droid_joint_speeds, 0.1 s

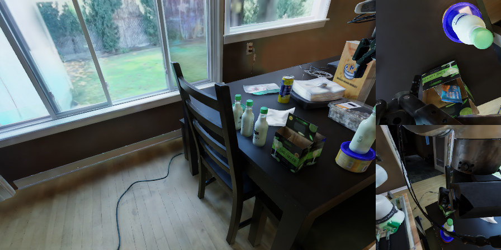R joints -54 -22 15 -145 7 123 -107, 325 -255 279, 0 1 -100, -89 46 1, 88. Camera 105 394 494, 77 -33 -54, -44 -89 -8

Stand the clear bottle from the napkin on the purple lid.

[0.01, -0.01, 0.00, -0.01, 0.01, 0.00, 0.00, 0.00]
